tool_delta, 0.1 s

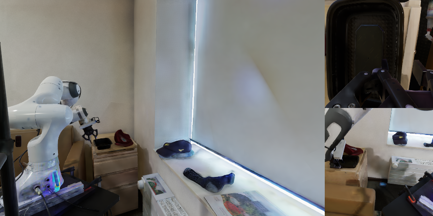R -620 498 1406, 39 92 -3, -81 33 -48, 44. Camera 543, 0 13 99, 100 -1 0

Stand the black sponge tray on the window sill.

R491498522501498501499
